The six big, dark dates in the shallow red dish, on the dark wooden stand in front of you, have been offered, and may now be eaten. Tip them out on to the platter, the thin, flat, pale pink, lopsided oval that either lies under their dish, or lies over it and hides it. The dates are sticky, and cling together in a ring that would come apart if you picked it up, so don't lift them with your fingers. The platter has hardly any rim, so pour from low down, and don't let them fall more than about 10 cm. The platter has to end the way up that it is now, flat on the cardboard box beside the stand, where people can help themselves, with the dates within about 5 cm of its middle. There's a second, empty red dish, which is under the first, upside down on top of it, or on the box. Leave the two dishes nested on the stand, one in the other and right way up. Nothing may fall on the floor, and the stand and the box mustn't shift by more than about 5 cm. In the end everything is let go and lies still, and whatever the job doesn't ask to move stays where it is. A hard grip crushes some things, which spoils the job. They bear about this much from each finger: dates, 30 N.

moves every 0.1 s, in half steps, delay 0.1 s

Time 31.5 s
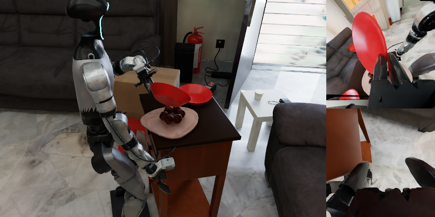C537 R507737425559581492513480403078e462658433 L492650474536535414412544481006e438656531

L528512536518494492495
L526510536518492492495
L526510536518492494495
L526510538518492494495
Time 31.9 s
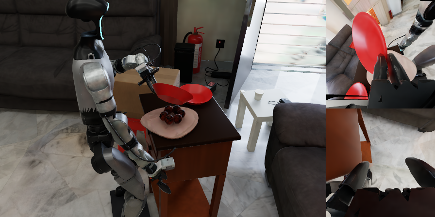C537 R507737425559581492513480403078e462658433 L495651479539541417414548484006e439654534

L528512538518492494495
L528512540518492494495
L528512540518492494495
L528510540518492492495
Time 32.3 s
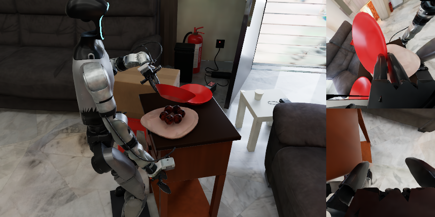C537 R507737425559581492513480403078e462658433 L498653484541547422416552487006e440652536

L522508530512492494495
L522506532512492494495
L524506534514492494495
L528510542518492494495
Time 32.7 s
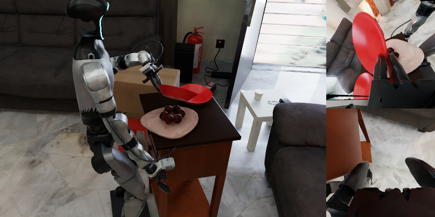C537 R507737425559581492513480403078e462658433 L500655487543550425417555489006e441651537

L528510542520492494495
L528510542518492494495
L528508542518490494495
L522506532514492494495
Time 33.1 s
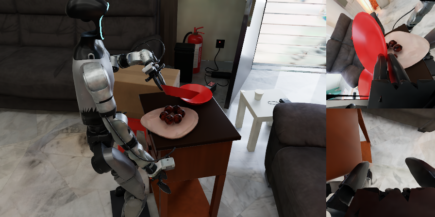C537 R507737425559581492513480403078e462658433 L503657492546556431419558492006e442649539

L522506534514492494495
L524506536516492494495
L528508542518490494495
L528508542520490494495
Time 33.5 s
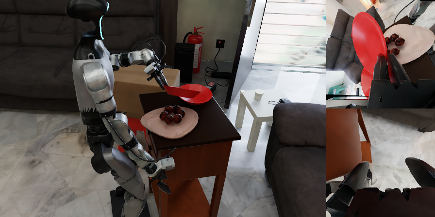C537 R507737425559581492513480403078e462658433 L505659496548559435420560495006e442648540

L528508544520490494495
L528508544518490492495
L528506544518492492495
L528506544518492492495
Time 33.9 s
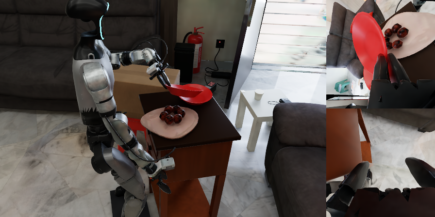C537 R507737425559581492513480403078e462658433 L508661501551564442421562499006e443646541

L528504546520490492495
L528506546520490494495
L528504546520490494495
L528504544518490492495
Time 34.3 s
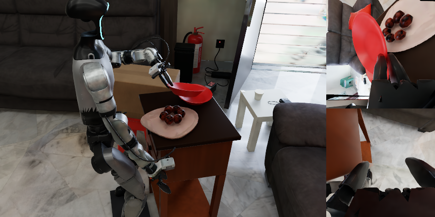C537 R507737425559581492513480403078e462658433 L511663505553567449423563503006e444645542

L528504546518490492495
L528502546520490492495
L528500548520490492495
L528502548520490492495
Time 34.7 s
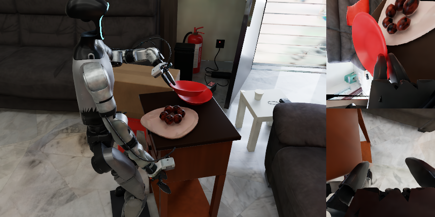C537 R507737425559581492513480403078e462658433 L514665510556570456424565507006e446644542

L528502548520490492495
L528500546518490492495
L526502546518490492495
L526502546518488492495
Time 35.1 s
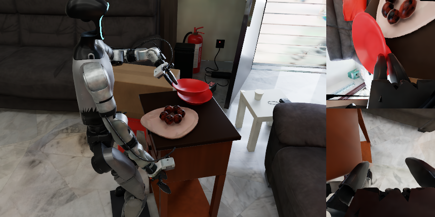C537 R507737425559581492513480403078e462658433 L517667515558573463425566511006e447642542

L528502548520488492495
L528502548520490492495
L528502548520490492495
L522498540514492494495
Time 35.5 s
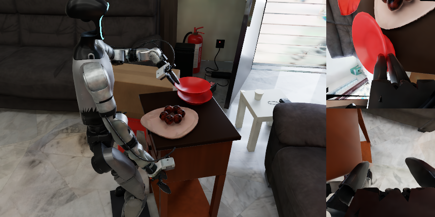C537 R507737425559581492513480403078e462658433 L520670519561574471426566515006e448642542

L520500534512492494495
L518506530510492494495
L516508530510492494495
L516506528510492494495
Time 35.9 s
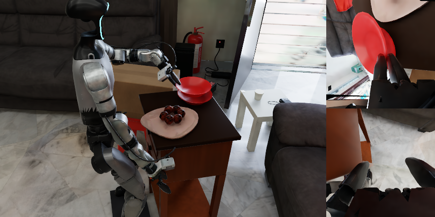C537 R507737425559581492513480403078e462658433 L521673522561575476427566518006e449641542

L516506526508492494495
L516506526508492494495
L514502526508494494495
L512500524506494494495
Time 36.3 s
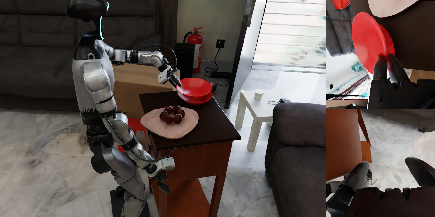C537 R507737425559581492513480403078e462658433 L522676524562575479427566519006e449642542

L512500520506494494495
L512500518504494496495
L510502518504494496495
L510502520504494496495
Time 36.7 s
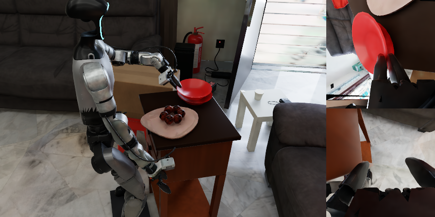C537 R507737425559581492513480403078e462658433 L522678524563575479427566519006e449642541

L510498520504494494495
L510500520504494496495
L510498518504494496495
L510500518506494496495
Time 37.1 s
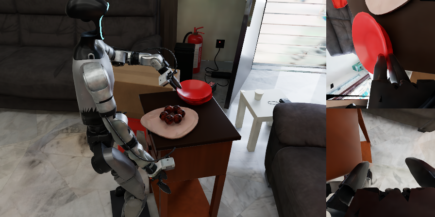C537 R507737425559581492513480403078e462658433 L522679524563575479427566519006e449643541

L510498518506494496495
L510500520504494496495
L510500520504494496495
L510500520504494496495
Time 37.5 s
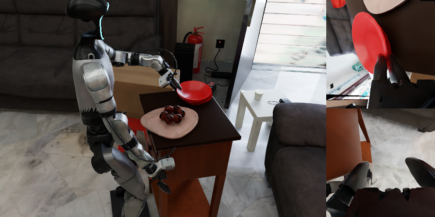C537 R507737425559581492513480403078e462658433 L522681524563575479427566519006e450643541

L508500518504494496495
L506498518506494498495
L506498518506496498495
L506496518506496498495
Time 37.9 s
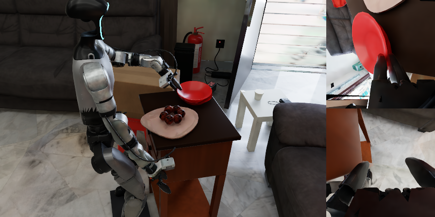C537 R507737425559581492513480403078e462658433 L523681524564574480428567519006e450643540

L506496518504496498495
L506494518504494498495
L506494518504494498495
L506494516504494498495
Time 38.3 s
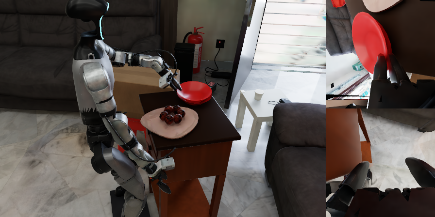C537 R507737425559581492513480403078e462658433 L523682525563575480428566519006e450643540

L506492510
L506492506
L504494504
L504496502
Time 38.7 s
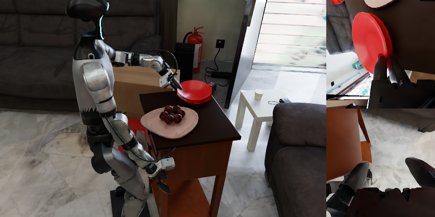C537 R507737425559581492513480403078e462658433 L523681526564575482428566519006e450643540

hold
hold
hold
hold
L500500500500500500514
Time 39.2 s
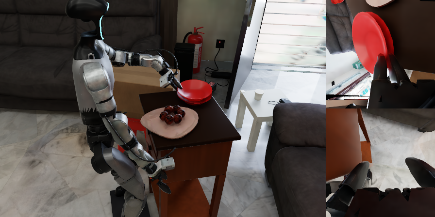C537 R507737425559581492513480403078e462658433 L523681526564575483428567519006e450643540

L500500500500500500509
L494496502500502500506
L488494502
L472480504
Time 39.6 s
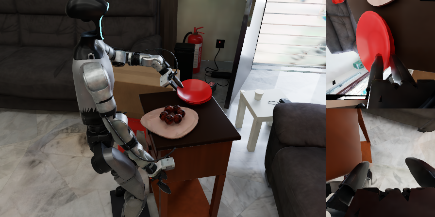C537 R507737425559581492513480403078e462658433 L524680527565574483429568519015e449643541

L458474504
L458474496494502498509
L464482484492506496509
L466490484490508496506
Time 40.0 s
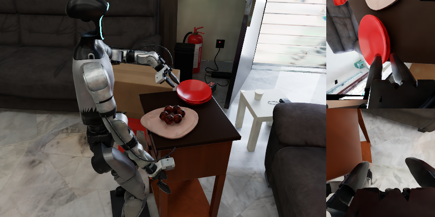C537 R507737425559581492513480403078e462658433 L518676528566573482430568520020e444642544

L466492486492508494500
L476498488494506498500
L478502484492506496500
L476506480490508496500
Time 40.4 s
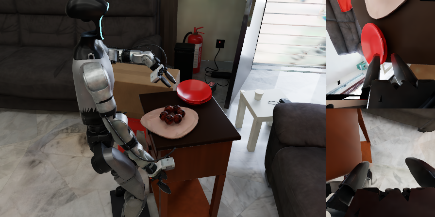C537 R507737425559581492513480403078e462658433 L514674526568570477433572521024e438642545

L468510476490510494500
L468508476490510492500
L468508476490510492500
L474508482492508494500
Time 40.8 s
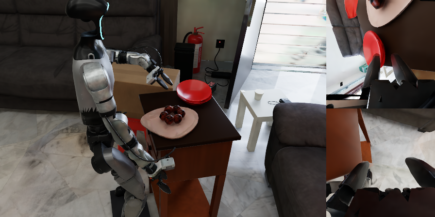C537 R507737425559581492513480403078e462658433 L509675522570565470438576520024e434643545

L474508482494510496500
L472510480494510496500
L468514478492510494500
L466514476492510494500
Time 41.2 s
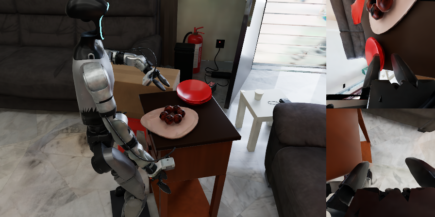C537 R507737425559581492513480403078e462658433 L506675519571559463443580519024e430643545

L466512478492510494500
L468510476492510494500
L476510484494508498500
L474512484494508498500
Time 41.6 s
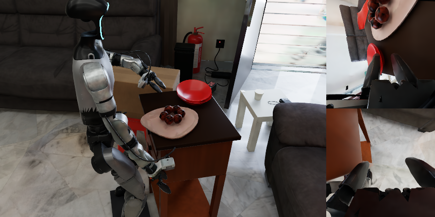C537 R507737425559581492513480403078e462658433 L502676515573553457449584518024e427644545

L470514482494508498500
L464516480494508496500
L464512478492510496500
L464512476492512496500
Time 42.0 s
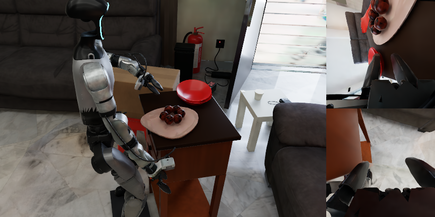C537 R507737425559581492513480403078e462658433 L498676512573549452454587518024e424644545

L464514476492512496500
L470516484494508498500
L468516482494506500500
L466516478492508500500
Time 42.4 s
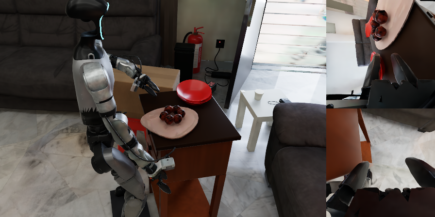C537 R507737425559581492513480403078e462658433 L494676510572543446460590517024e422644544

L462516472490510498500
L460516470490512498500
L458518472490510498500
L460518472490510498500
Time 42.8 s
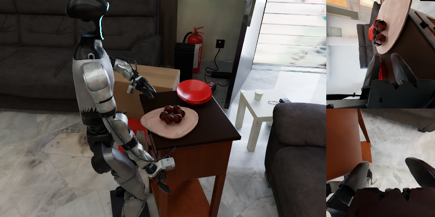C537 R507737425559581492513480403078e462658433 L490677506571537440465593515024e420644543

L466516478492508500500
L466520478494508502500
L464522474492510502500
L462522472490510500500
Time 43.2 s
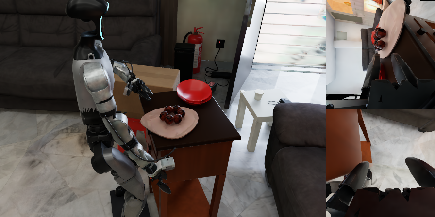C537 R507737425559581492513480403078e462658433 L487678503570531435470595513024e418645542

L460524470490510500500
L460524470490510500500
L462524470492510500500
L466522476492510502500
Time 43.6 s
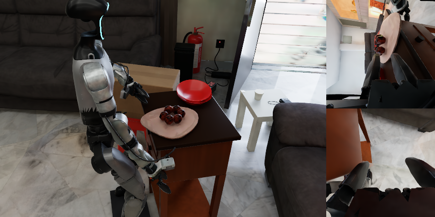C537 R507737425559581492513480403078e462658433 L483679499567524430476596510024e418647541

L468522476494508502500
L472524476494508504500
L476524476494506502500
L476524480494506504500
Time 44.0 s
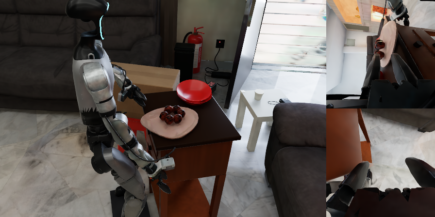C537 R507737425559581492513480403078e462658433 L480681496565520427479597509024e418648540

L476522480494506504500
L476520480494504504500
L478520480494504504500
L478520482496504504500
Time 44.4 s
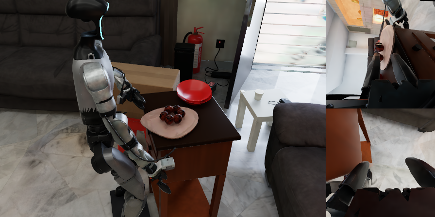C537 R507737425559581492513480403078e462658433 L479683494564517425482598507024e419649539

L478520484496504506500
L480518484496504506500
L482516486496504506500
L480516484496504504500
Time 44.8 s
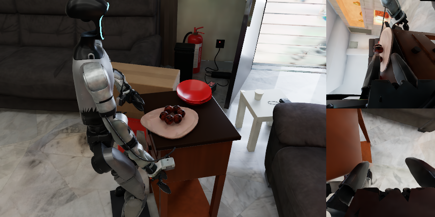C537 R507737425559581492513480403078e462658433 L478684492563516424483598506024e419650538

L480516484496504504500
L480516484496504506500
L480516486496502506500
L480516486496502506500
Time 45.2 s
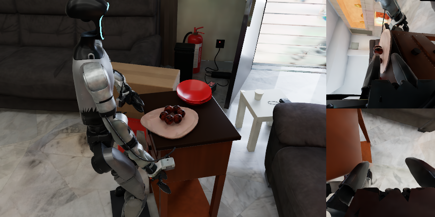C537 R507737425559581492513480403078e462658433 L478685491562514422484599505024e420651537

L480516484496504504500
L480518484496504506500
L480516484496504506500
L480514486496502506500
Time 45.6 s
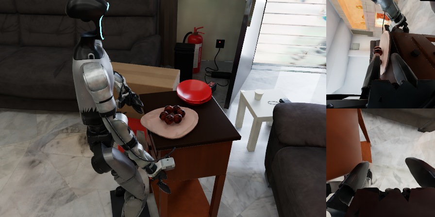C537 R507737425559581492513480403078e462658433 L477686490561512422486599504024e420652536

L482512488498502506500
L484512490498502506500
L482512490498502506500
L482512490498502508500
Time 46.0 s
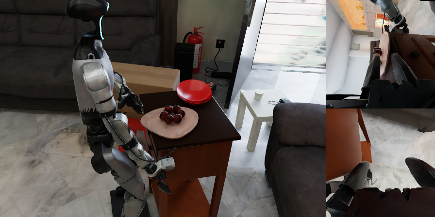C537 R507737425559581492513480403078e462658433 L477686490560512421486599504024e420652536

L484510490498502508500
L488508492498500506500
L492504496
L496500498
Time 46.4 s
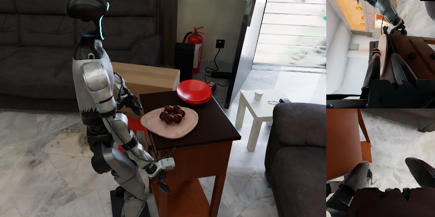C537 R507737425559581492513480403078e462658433 L475687489560513421484599504024e420652536

hold
hold
hold
hold
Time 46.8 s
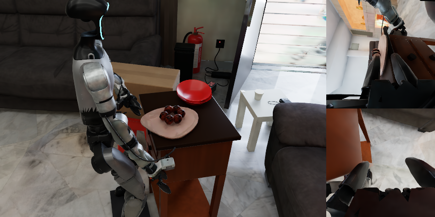C537 R507737425559581492513480403078e462658433 L475687488560513421483599503024e420652535

L506506492
L512510482
L516514474
L516516474
L512514478
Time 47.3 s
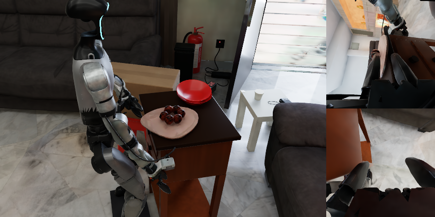C537 R507737425559581492513480403078e462658433 L477688485560512421483599502024e421654534

L512510478
L516508476
L518506474
L516506478
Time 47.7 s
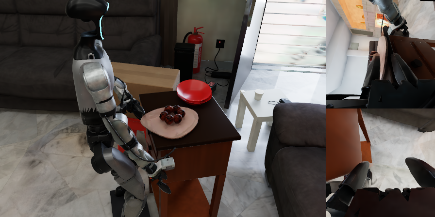C537 R507737425559581492513480403078e462658433 L480689481560512421483598502024e423656531

L512504480
L508504484502502500496
L506502488
L504502494
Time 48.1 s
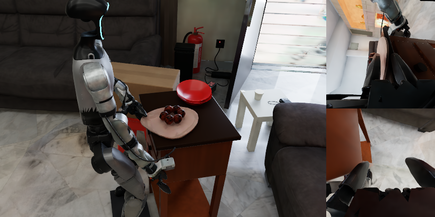C537 R507737425559581492513480403078e462658433 L482690478560513421482598502022e425657529

L502500496
L502500498502502498480
L502500498502502498479
L502500496502502498489
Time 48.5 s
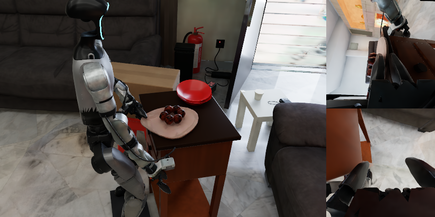C537 R507737425559581492513480403078e462658433 L482690478560513421482598503012e425657529

L502500498502502498489
L502498498500502498489
L502470498500500494490
L500440500498500492490
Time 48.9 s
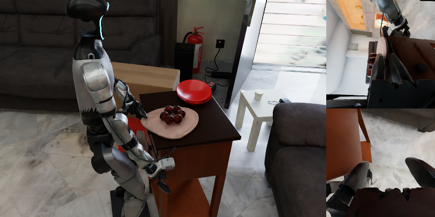C537 R507737425559581492513480403078e462658433 L482690478560514421483598504012e425657530

L502414500496500488490
L510396500490498486490
L510420496490498488490
L508450498490498492490
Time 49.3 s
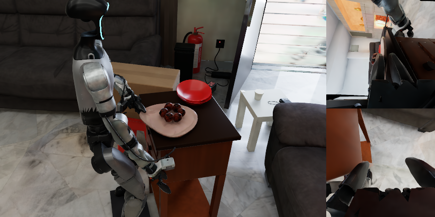C537 R507737425559581492513480403078e462658433 L481681478559514420486599507012e421655532

L508474500492498494490
L506482502494498496490
L506482502494498496490
L506482502494498496490
